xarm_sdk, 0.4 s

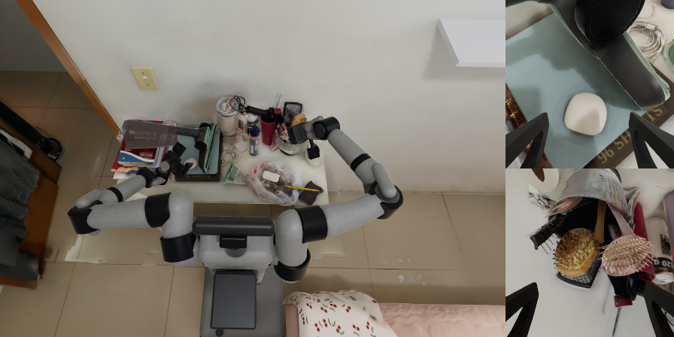R 509 -227 281, 57 7 -82, -31 94 -13, 90. L 439 270 122, 66 -39 -64, -57 -81 -9, 68. Camera -176 -39 1235, 47 1 -88, 4 -100 1
right.set_servo_cartesian([509.1, -226.8, 281.3, -170.7, 33.9, -156.6])
right.set_gripper_position(846)
left.set_servo_cartesian([438.9, 270.4, 122.1, -172.5, -49.5, -40.9])
left.set_gripper_position(642)

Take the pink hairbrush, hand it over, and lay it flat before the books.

right.set_servo_cartesian([509.0, -226.6, 281.1, -170.7, 33.9, -156.6])
right.set_gripper_position(844)
left.set_servo_cartesian([426.3, 264.1, 185.6, -163.8, -61.4, -54.2])
left.set_gripper_position(649)
